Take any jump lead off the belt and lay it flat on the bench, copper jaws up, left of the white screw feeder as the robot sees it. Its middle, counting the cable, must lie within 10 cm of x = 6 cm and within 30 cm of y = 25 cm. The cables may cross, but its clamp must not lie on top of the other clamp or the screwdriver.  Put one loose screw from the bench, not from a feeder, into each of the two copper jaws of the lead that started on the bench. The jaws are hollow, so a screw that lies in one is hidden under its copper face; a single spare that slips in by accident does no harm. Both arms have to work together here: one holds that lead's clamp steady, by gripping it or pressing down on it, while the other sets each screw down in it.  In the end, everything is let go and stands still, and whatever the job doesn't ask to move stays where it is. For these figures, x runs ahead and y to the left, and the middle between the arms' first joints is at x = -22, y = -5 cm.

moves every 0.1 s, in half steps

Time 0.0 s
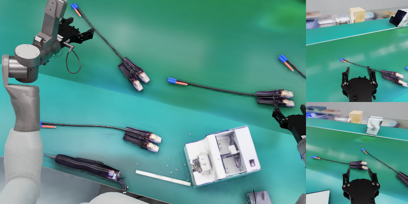C574 R596740314498557582600501502070e564731193 L442738382541556572587500451071e411729258

L507502494499510504500
L514506490500518506500
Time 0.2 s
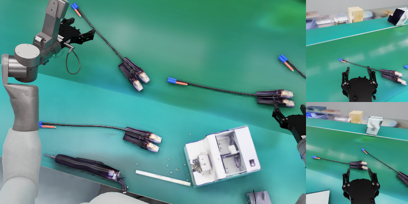C574 R596740314498557582600501502070e564731193 L443739381543557570585501447071e409729259

L519510485499528513500
L524512481498534515500
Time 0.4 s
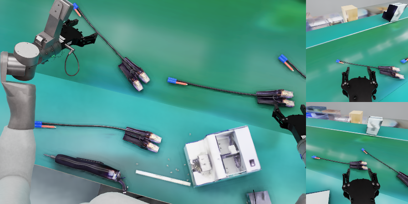C574 R596740314498557582600501502070e564731193 L445740380547558566580504440071e406727259

L522510482498536515500
L524510481498536515500
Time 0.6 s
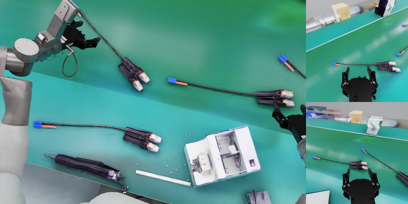C574 R596740314498557582600501502070e564731193 L448741377554562557569508428071e399724262

L522512482500536516500
L524512481500536516500
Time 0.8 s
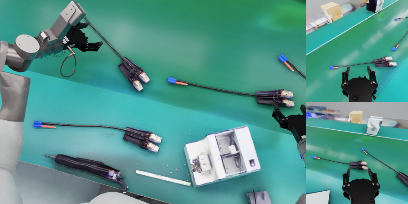C574 R596740314498557582600501502070e564731193 L451742375557565550558511419071e396720265

L524512481498536517500
L524510483498536515500
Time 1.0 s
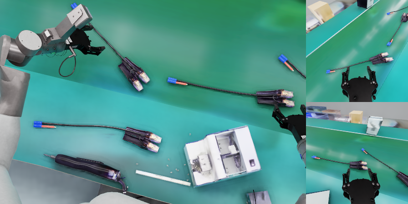C574 R596740314498557582600501502070e564731193 L454743373560569541545513412071e394717268

L523510484498536515500
L522510482500536516500e477454539
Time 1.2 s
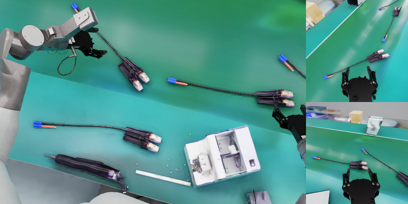C574 R596740314498557582600501502070e564731193 L457745370561572533532515407071e392713271

L524510481500536516500e477450539
L520512482498536517500
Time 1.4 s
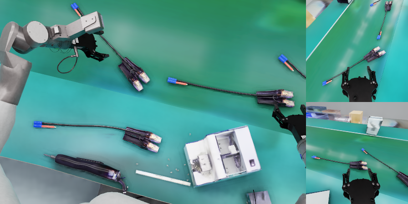C574 R596740314498557582600501502070e564731193 L459746368561575524519516403071e391709275

L524510481498536515500
L525508485500534515500
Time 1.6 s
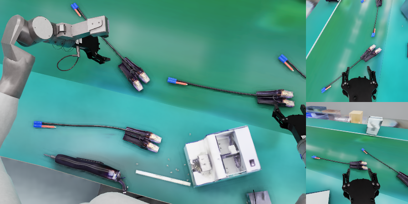C574 R596740314498557582600501502070e564731193 L461747366560578518508516402071e391707278

L528510482500536515500e507456544
L530510482498536515500e510452545
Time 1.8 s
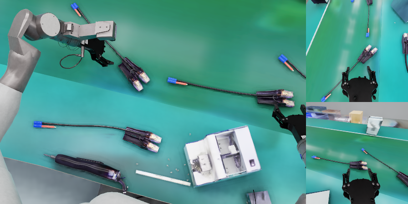C574 R596740314498557582600501502070e564731193 L465749363557582507491515402071e393702283

L521512484499536519500
L526508481500536516500
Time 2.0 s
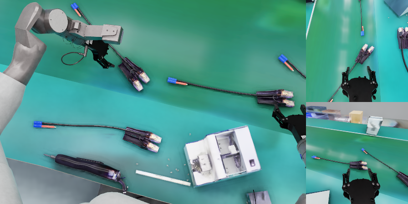C574 R596740314498557582600501502070e564731193 L467750361553585500477514404071e395698288

L528508480500536515500
L526510481500536515500
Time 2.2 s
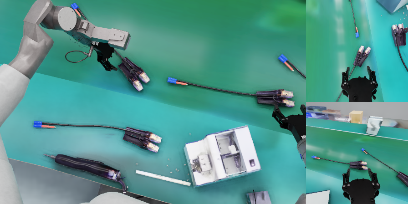C574 R596740314498557582600501502070e564731193 L470751359550587494467513406071e396694291

L524512481498536517500
L524512481499538519500e541430545
